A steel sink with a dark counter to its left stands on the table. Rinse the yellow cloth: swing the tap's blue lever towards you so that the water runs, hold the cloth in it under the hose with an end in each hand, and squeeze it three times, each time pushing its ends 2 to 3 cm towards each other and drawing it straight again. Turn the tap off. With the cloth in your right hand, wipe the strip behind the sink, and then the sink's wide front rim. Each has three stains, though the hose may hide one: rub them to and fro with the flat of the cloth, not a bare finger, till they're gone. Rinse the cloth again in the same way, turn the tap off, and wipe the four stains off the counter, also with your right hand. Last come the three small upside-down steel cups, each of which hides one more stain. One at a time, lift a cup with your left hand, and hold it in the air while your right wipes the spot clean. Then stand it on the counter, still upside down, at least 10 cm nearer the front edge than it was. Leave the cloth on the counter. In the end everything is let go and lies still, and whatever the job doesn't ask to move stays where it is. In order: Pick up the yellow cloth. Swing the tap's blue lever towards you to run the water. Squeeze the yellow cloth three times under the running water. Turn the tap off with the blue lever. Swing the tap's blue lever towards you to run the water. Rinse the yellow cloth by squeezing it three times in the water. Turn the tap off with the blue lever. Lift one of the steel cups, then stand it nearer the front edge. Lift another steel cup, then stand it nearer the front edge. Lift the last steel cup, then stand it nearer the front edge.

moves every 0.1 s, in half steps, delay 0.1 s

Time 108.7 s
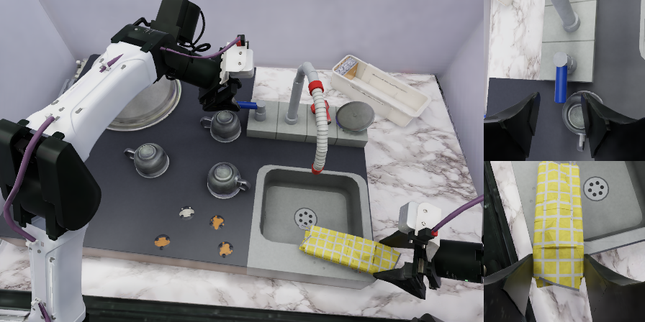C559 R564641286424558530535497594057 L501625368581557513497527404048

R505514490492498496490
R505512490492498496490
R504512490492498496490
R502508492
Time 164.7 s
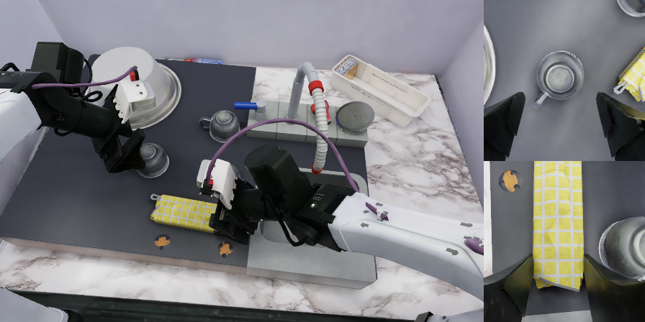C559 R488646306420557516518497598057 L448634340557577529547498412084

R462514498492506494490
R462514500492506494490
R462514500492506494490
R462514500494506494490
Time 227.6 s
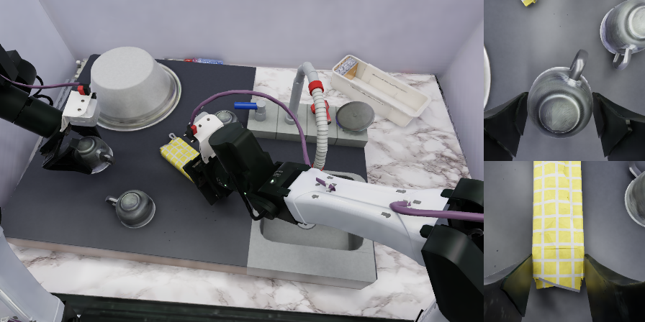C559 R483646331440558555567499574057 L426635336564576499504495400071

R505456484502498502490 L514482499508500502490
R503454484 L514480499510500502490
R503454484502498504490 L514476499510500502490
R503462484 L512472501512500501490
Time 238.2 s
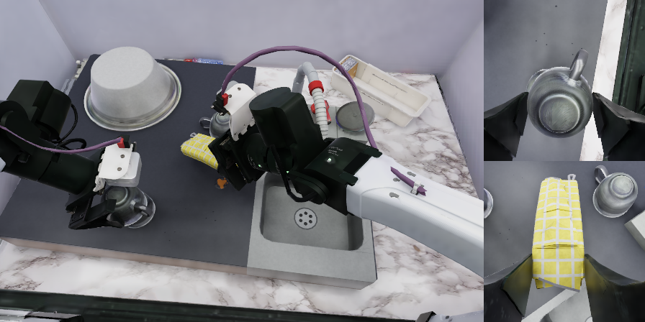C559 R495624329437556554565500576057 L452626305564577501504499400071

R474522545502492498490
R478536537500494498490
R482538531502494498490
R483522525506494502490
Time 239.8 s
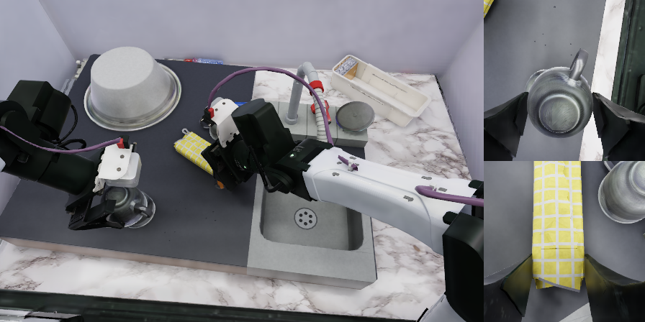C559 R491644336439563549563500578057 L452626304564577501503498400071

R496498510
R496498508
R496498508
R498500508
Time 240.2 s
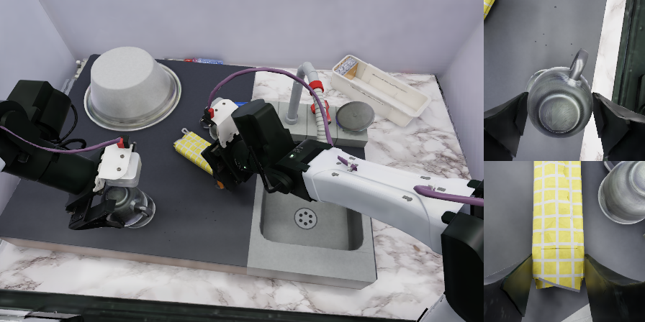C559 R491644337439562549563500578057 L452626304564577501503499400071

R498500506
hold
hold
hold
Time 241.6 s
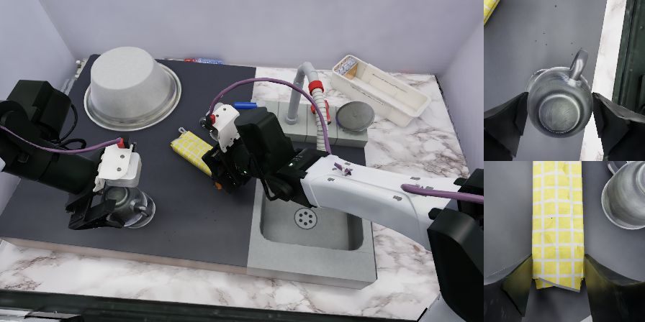C559 R489647337435558550561499579057 L452626305564577501503499400071

R510528415489504489490
R514528417487506487490
R516528421487506489490
R517528439487506489490
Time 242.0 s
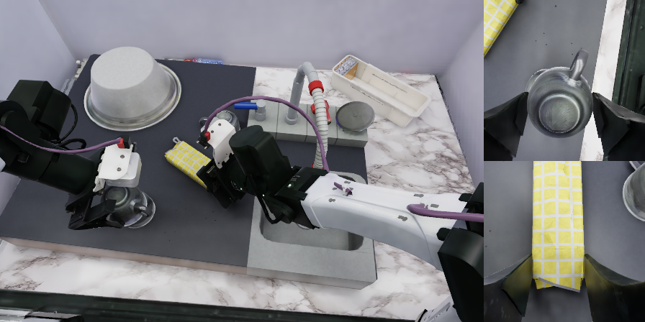C559 R488647330435556551560498580057 L452626305564577501503499400071

R520526455487506489490
R521526481487506489490
R524524499487506489490
R525524515487506489490
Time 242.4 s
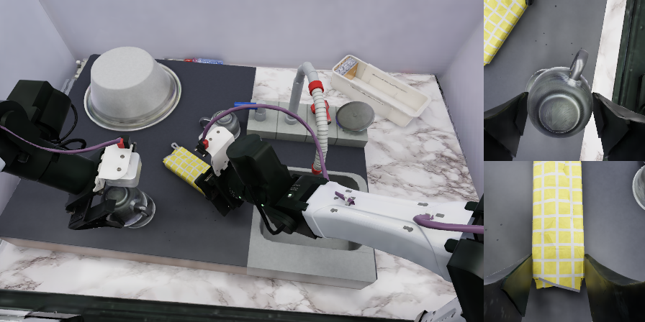C559 R487647326435556551561498580057 L452626305564577501503499400071

R523524527487504489490
R522522541487504489490
R522522549489504489490
R522522543491504488490
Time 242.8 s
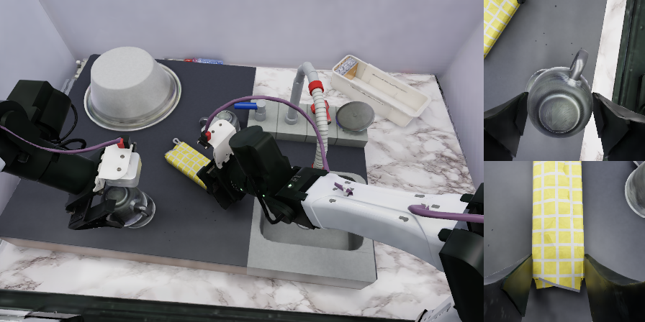C559 R488647330435557551561499579057 L452626305564577501503499400071

R520522535491502488490
R519522521491502488490
R517524511489502489490
R513524487489502489490
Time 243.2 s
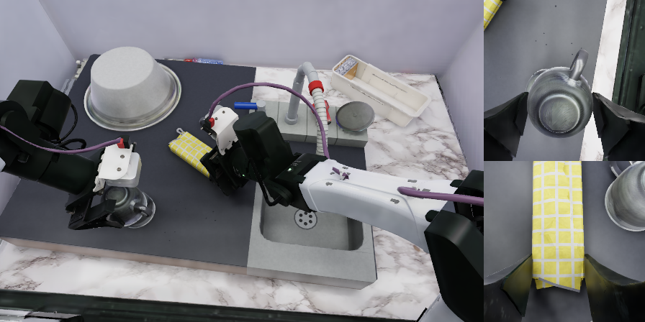C559 R489647336435557551561499579057 L452626305564577501503499400071

R513526471489502489490
R510526449491502488490
R509526431491502488490
R510528415489504489490
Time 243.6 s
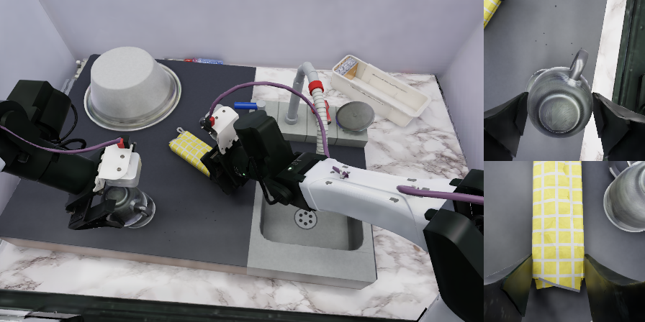C559 R489647337435556551561499579057 L452626305564577501503499400071

R509528405487502487490
R510528415485504489490
R515528429487506489490
R520526455487506489490
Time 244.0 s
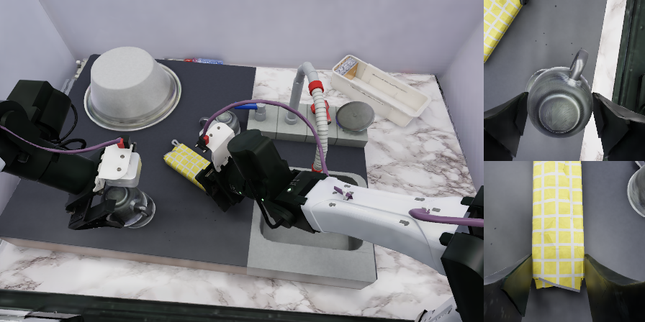C559 R487647327435556551560497580057 L452626305564577501503499400071

R523526473487506489490
R524524497487504489490
R525524513487504489490
R523522527487504489490
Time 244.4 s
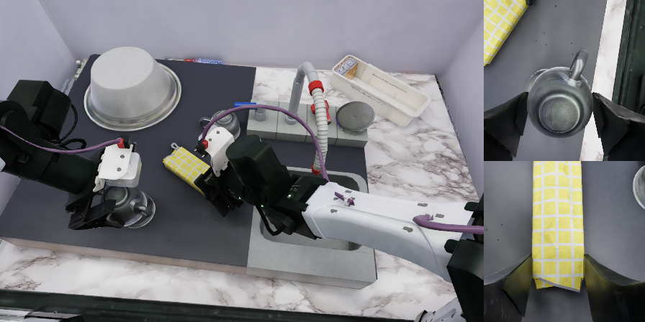C559 R487647326435556551561498580057 L452626305564577501503499400071

R524522539487504489490
R522522547489504489490
R522522545491504488490
R520522535491502488490
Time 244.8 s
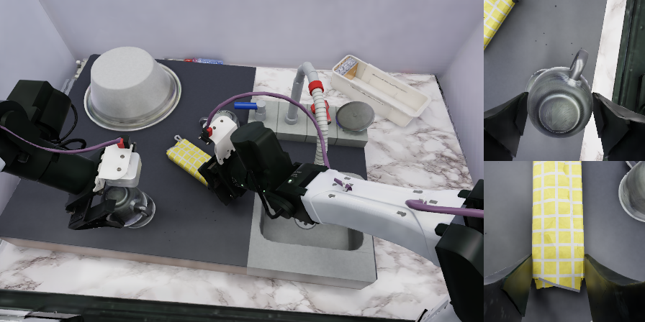C559 R488647332435557551561499579057 L452626305564577501503499400071

R517522527491502488490
R517522515489500489490
R516522509489502489490
R516510501492502490490
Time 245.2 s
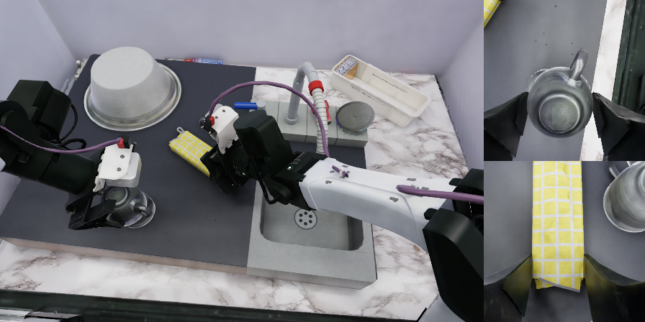C559 R489647337435557551561499579057 L452626305564577501503499400071

R514498497494502490490
R514468495496502496490
R516436493500504500490
R514438493
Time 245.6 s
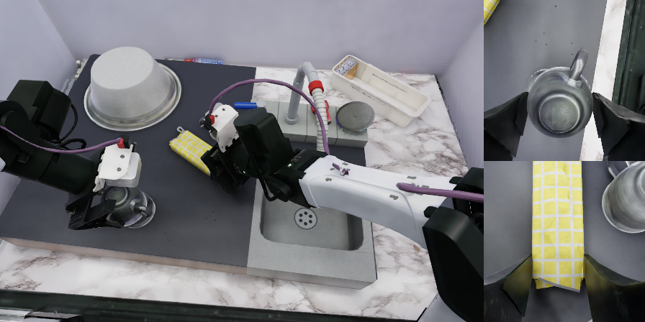C559 R489647338435558550561499579057 L452626305564577501503499400071

R512440495
R504446502
R502452504
R502452506504504504490
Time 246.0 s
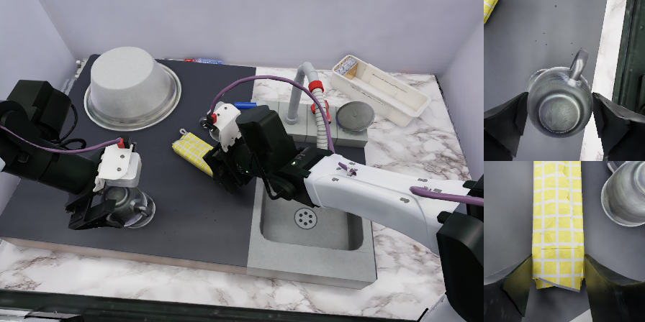C559 R491645336436559549561500579057 L452626305564577501503499400071

R500450506504504504490
R500452506504502506490
R500464506504502504490
R502484504
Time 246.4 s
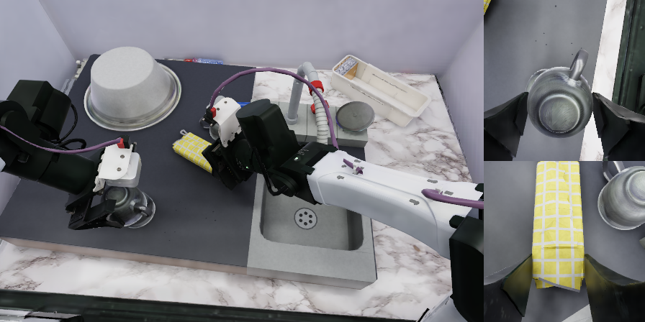C559 R490641337436558550561500579057 L452626305564577501503499400071

hold
R502512500
R500510500
R500508500
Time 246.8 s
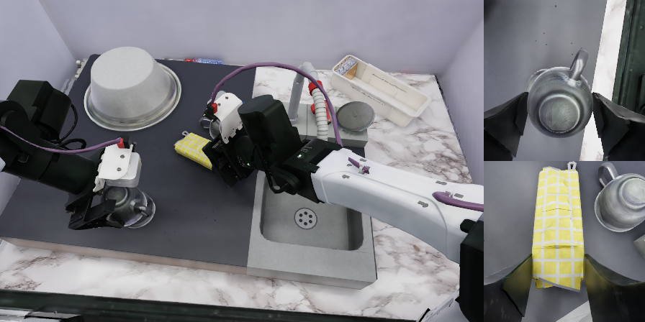C559 R491638337435557550561499579057 L452626305564577501503499400071

R500508500
R500508500
R500508500
R500508500
R498508500
R500508500
R500506500
R500506500
R500506500
R500506500
R500506500
R500506500
R505478482502502504490
R512450463506502508490
R523446435506500508490
R532440416506500510490
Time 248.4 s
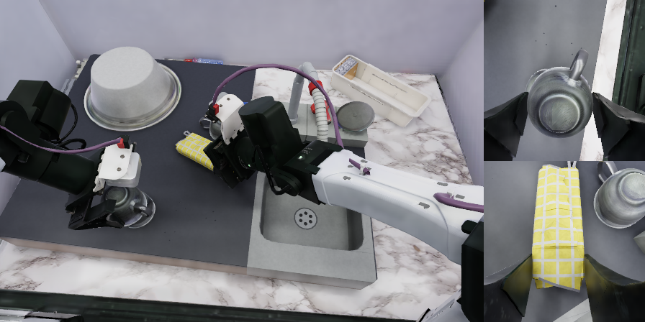C559 R491639336436558551562500578057 L452626305564577501503499400071

R527446405506498508490
R527466403504498506490
R531486402
R539500402
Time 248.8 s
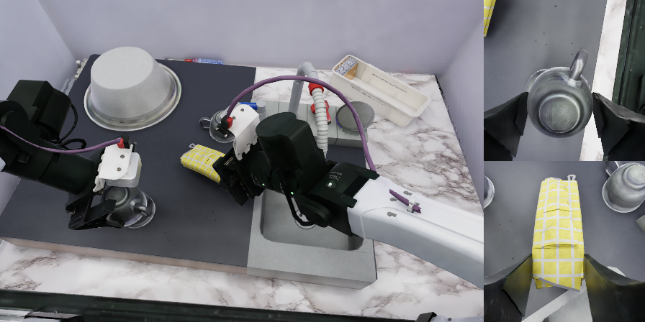C559 R496631323433553553562499579057 L452626305564577501503499400071

R530498426
R539496430500504500490
R547498430498506498490
R558508415498508496490
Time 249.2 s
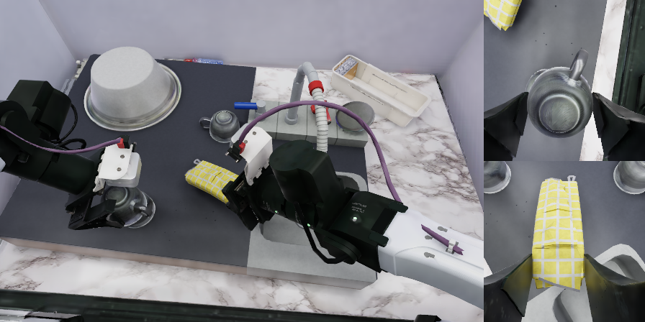C559 R501630312433551554562499578057 L452626305564577501503499400071

R545506434498504496490
R560506453498508496490
R577512468496512496490
R589520468496514494490
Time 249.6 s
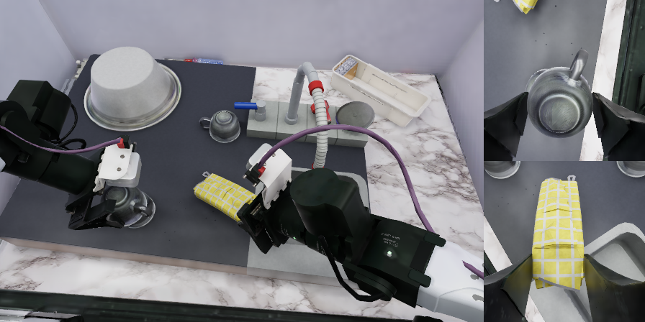C559 R507628303433550555563499577057 L452626305564577501503499400071

R597516487496516494490
R597514511496518494490
R597520527496518492490
R569526513494508492490
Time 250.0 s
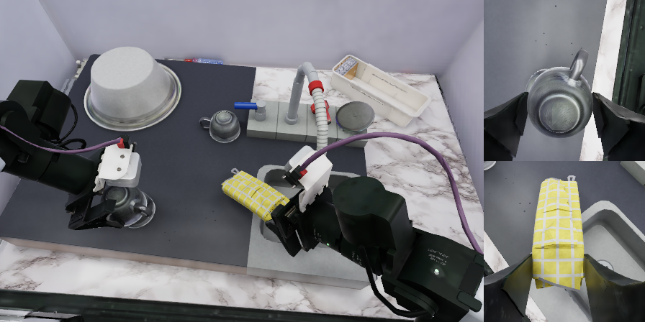C559 R521627304440549563572500569057 L452626305564577501503499400071

R554526505494500492490
R540522502496494492490
R540520506496494494490
R540518508498496494490
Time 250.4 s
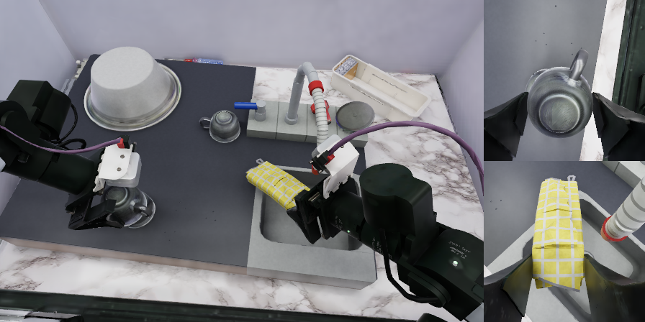C559 R530628309445551567578500563057 L452626305564577501503499400071

R530516501498494494490
R520514495498492496490
R516514491498490496490
R514514491498492496490
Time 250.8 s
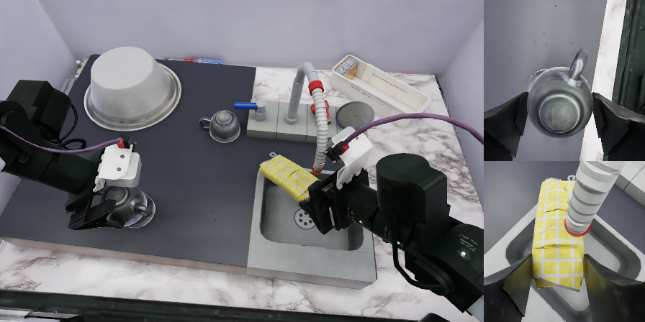C559 R535628313448551568580500561057 L452626305564577501503499400071

R514514491498492496490
R514514491498492496490
R514514493498492496490
R510514492498492496490
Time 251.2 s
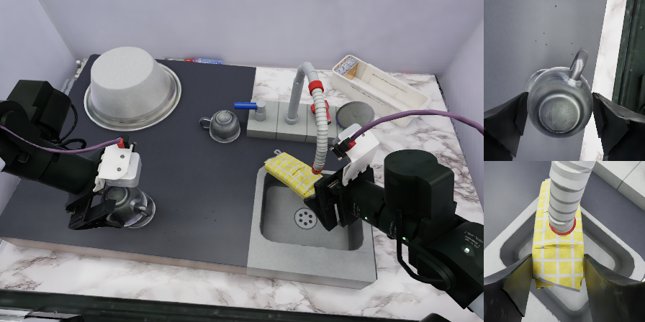C559 R538628314449551569580500560057 L452626305564577501503499400071

R503514488496492496490
R499514484496490496490
R499514484496490496490
R499514484498492496490
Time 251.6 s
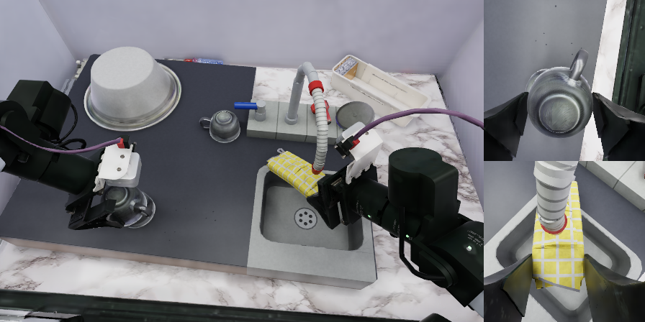C559 R539628315449551569580500560057 L452626305564577501503499400071

R497512486498492496490
R497512486498492496490
R497510488498494498490
R500506492
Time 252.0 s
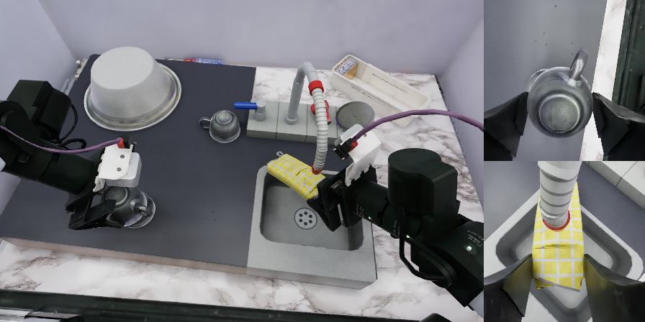C559 R539629314448552568579499561057 L452626305564577501503499400071

R500502494
hold
hold
hold
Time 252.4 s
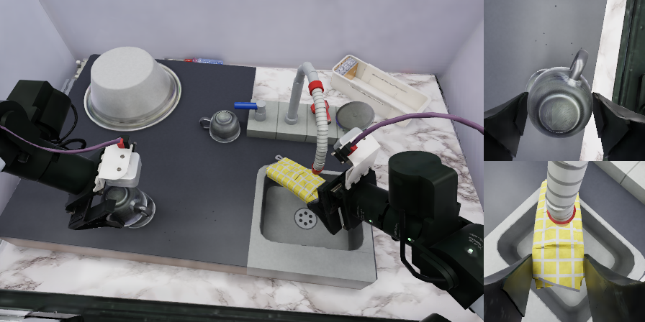C559 R539630313447553566578499563057 L452626305564577501503499400071

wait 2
L516504497
L530508497
L558514493
L580514494
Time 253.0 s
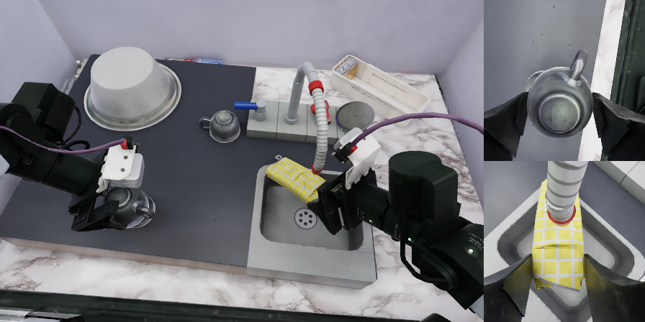C559 R539630313447553566578499563057 L454628304564577499504496400071

L582510498506498500490
L582508506508494500490
L585508512510490500490
L591512514510490500490
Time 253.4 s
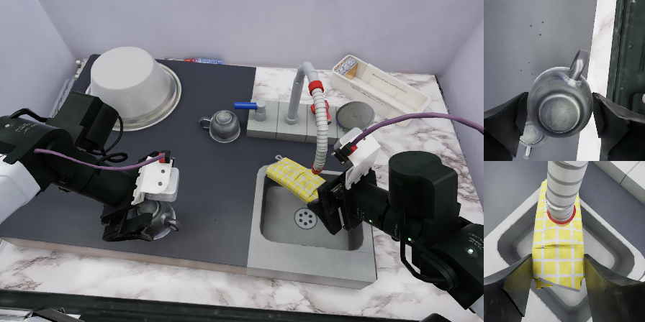C559 R539630313447553566578499563057 L466632300563577495500494400071

L569504517512490497490
L569502521512488497490
L573508520512490497490
L583514518512492497490
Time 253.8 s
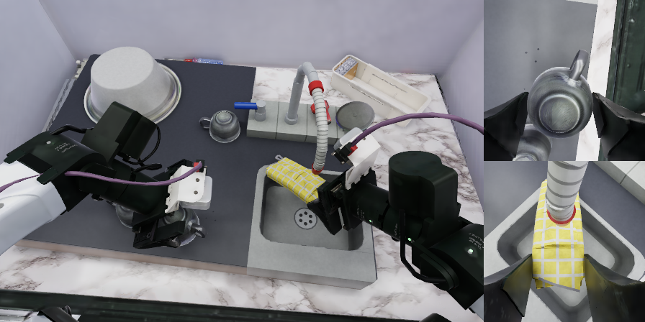C559 R539630313447553566578499563057 L477635299563578496502494400071

L585532514510494498490
L577544520510492498490
L555550525512490495490
L541550528514492493490
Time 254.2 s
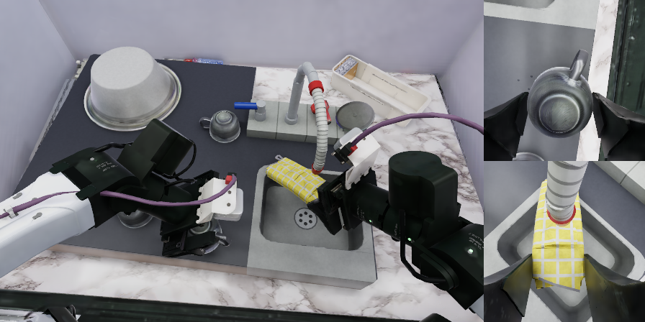C559 R539630313447553566578499563057 L487641296561579495501493400071

L530538531516492493490
L528528533516496493490
L528512531516498491490
L523508525514498493490
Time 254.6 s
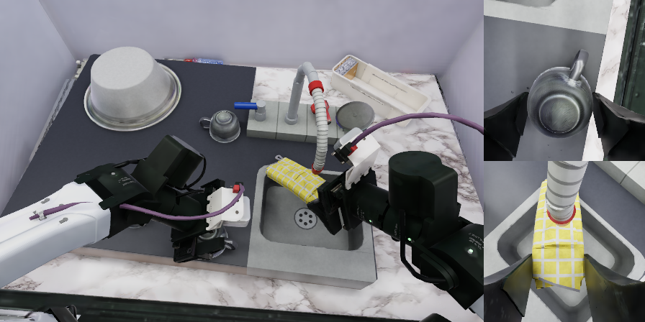C559 R539630313447553566578499563057 L489648297562579498504494400071

L517508517510500496490
L513508513508500498490
L511508511506500500490
L508506510506500500490
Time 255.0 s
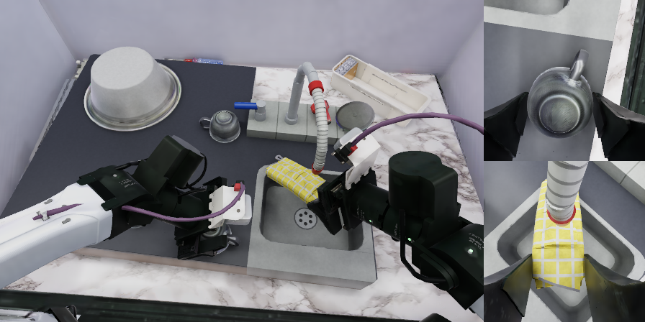C559 R539630313447553566578499563057 L490649299564577500504496400071

L508506510506500500517
L508506510506500500517
L508506510506500502517
L504504506
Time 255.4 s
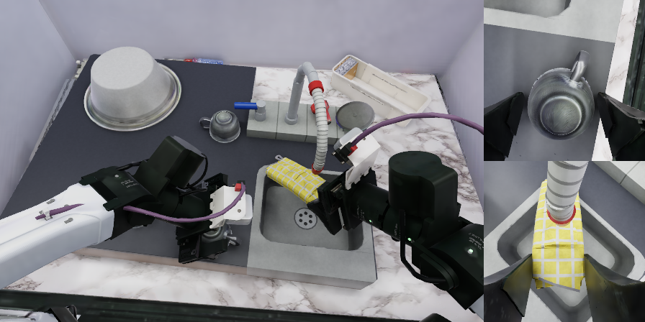C559 R539630313447553566578499563057 L491649299564577500504497400085

L502498506
L500496504
L498496502
L500484500
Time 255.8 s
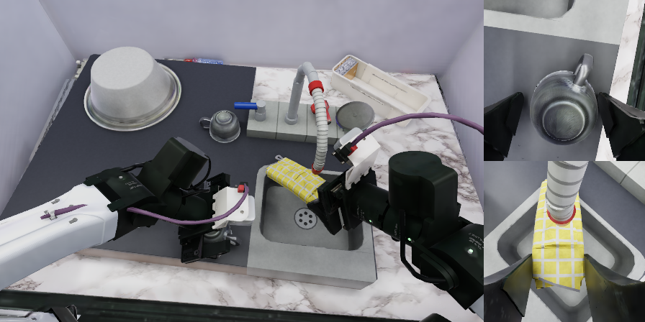C559 R539630313447553566578499563057 L491650300563578502504499400087

L500472500
L500440502
L500410504500498498500
L499392526500494498500
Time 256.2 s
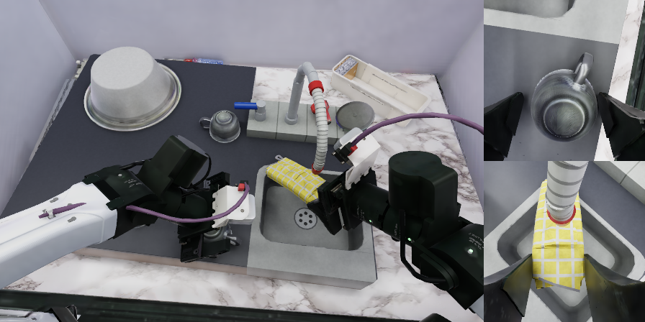C559 R539630313447553566578499563057 L492648301563578502504499400087

L492394542498488498500
L485426559496482500500
L478462575492476504500
L478492579488474507500
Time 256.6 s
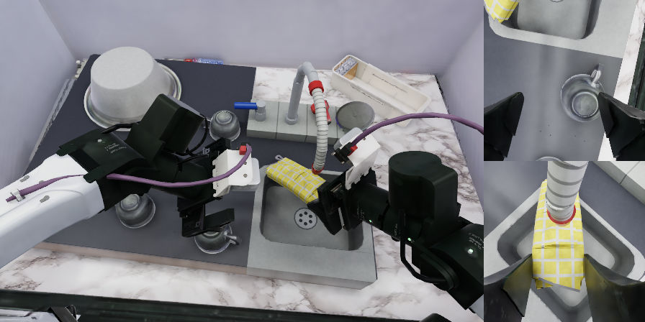C559 R539630313447553566578499563057 L493632309565575509510503401087

L483498553490482504500
L485492561494482502500
L485486567496480500500
L488482591498476500500
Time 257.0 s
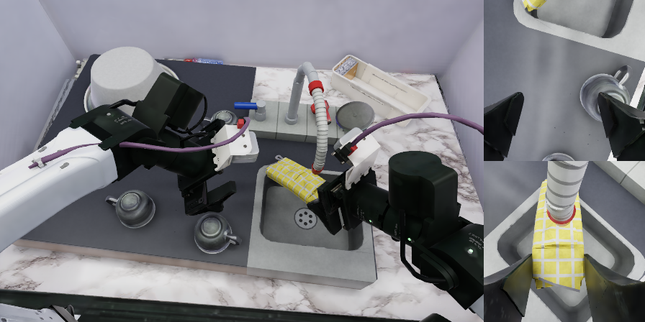C559 R539630313447553566578499563057 L492633319562577512519500402087

L488488575498478500500
L486490573498478500500
L486488577498478500500
L487484595500474500500
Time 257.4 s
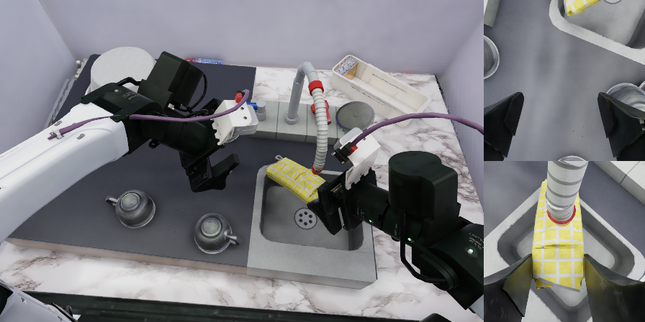C559 R539630313447553566578499563057 L491632330561577517529499404087

L486486579500478500500
L484490573498478500500
L484488577498478500500
L484486589498476500500
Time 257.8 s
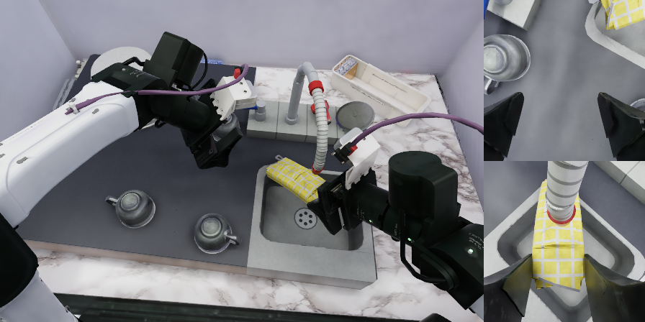C559 R539630313447553566578499563058 L491632343559577524538499408087

L484490573498478500500
L483500557496480502500
L486500545496484502500
L490498547498484500500
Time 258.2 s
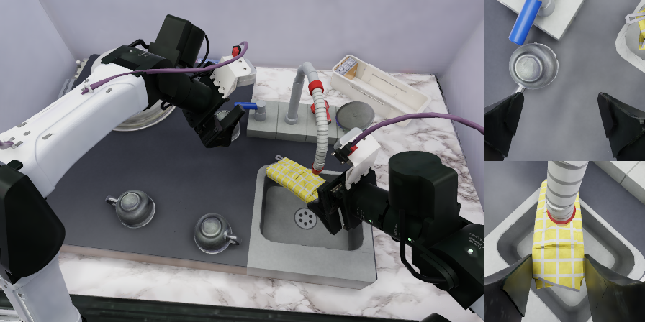C559 R539630313447553566578499563058 L491632354556577529547500412087

L488498545498486500500
L484500537496488500500
L486496533498490500500
L485494523498492500500
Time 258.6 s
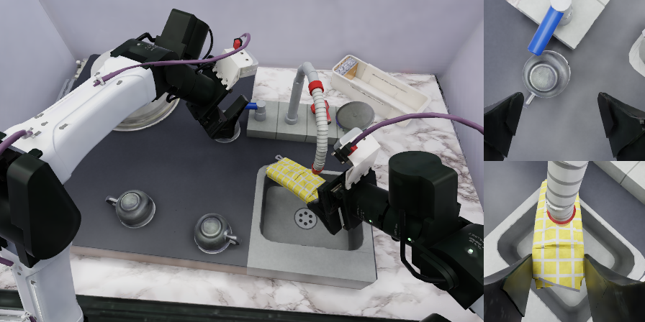C559 R539630313447553566578499563058 L491633359555577532550499414087

L487496517498492500500
L489500517498492500500
L491502520498492500500
L491502522500494500500
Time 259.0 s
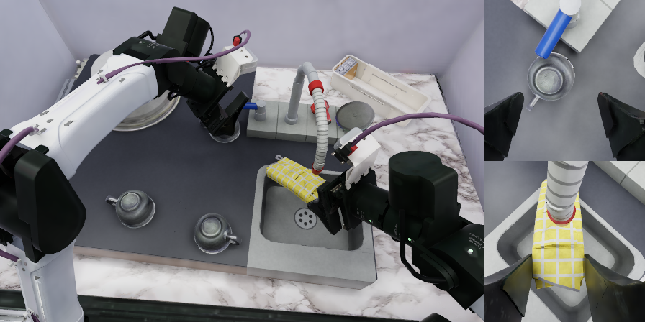C559 R539630313447553567578499563058 L491634361554577532553499415087

L491498520
L491494516
L491488514
L491488514
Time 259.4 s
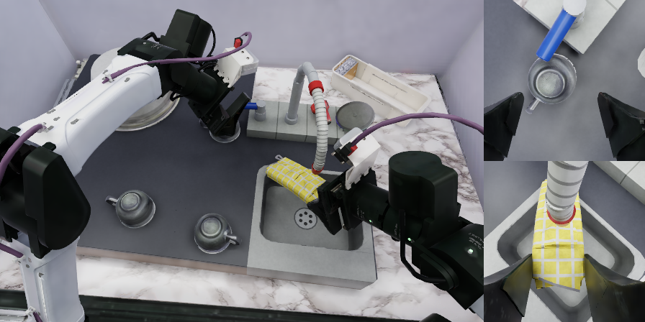C559 R539630313447553567578499563058 L492635362554578532553498416087

L491488514
L491486514
L491488512
L492494508
L494502502
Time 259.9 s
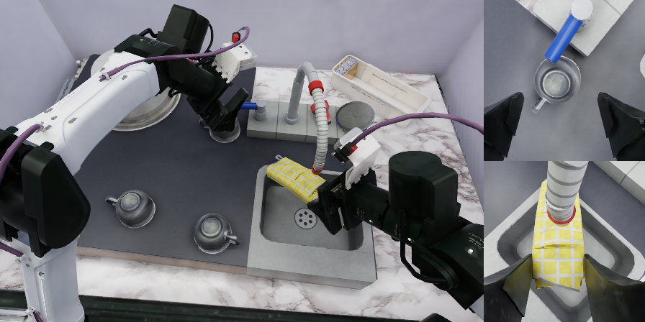C559 R539630313447553567578499563058 L491633364554577534554499416087

L498504498
L500504496
L500502496
hold
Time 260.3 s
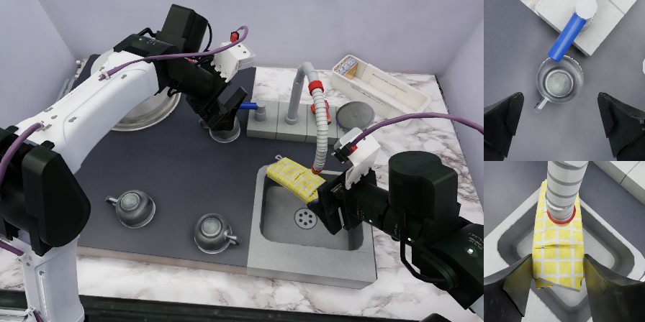C559 R539630313447553567578499563058 L490634365554577534555499416087

hold
L504508502
L508518508
L513538513
L519556519
L519564519
L517570515
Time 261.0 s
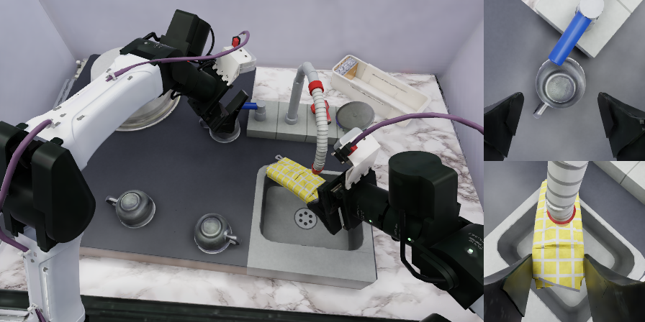C559 R539630313447553567578499563058 L491638366553578533555498417087

L514562507
L512550507
L512532505
L512518505
